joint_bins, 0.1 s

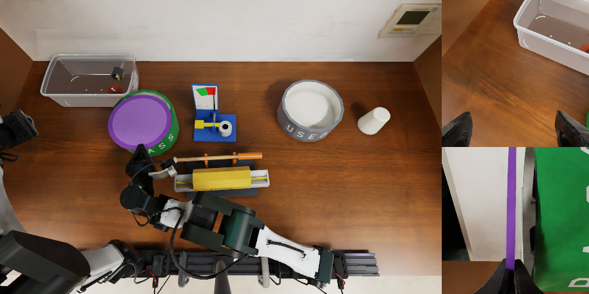R joints 72 145 86 59 62 91, 317 245 123, 98 18 0, 0 1 -100, 5. L joints 45 83 73 -33 12 12, 321 518 259, 65 35 -68, 47 -88 -1, 62. Camera 43 1 785, 39 1 -92, 1 -100 0

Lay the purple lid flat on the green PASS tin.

128 130 129 129 128 128 0 128 128 128 128 128 128 171
